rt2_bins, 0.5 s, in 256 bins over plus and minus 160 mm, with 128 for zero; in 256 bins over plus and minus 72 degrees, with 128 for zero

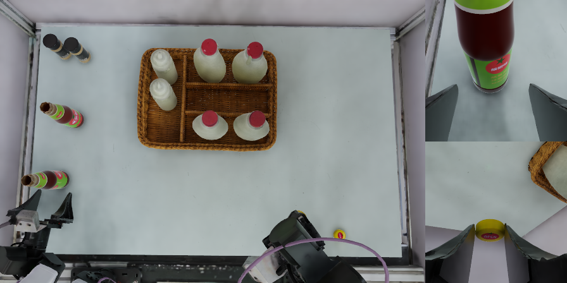R 205 -185 257, 20 11 -97, 77 59 23, 32. L 246 455 49, 98 -8 -18, -8 -100 0, 82. Camera 302 1 1008, 11 0 -99, 1 -100 0

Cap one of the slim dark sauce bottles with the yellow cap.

0 128 128 128 128 128 128 193 144 127 125 126 125 124 8
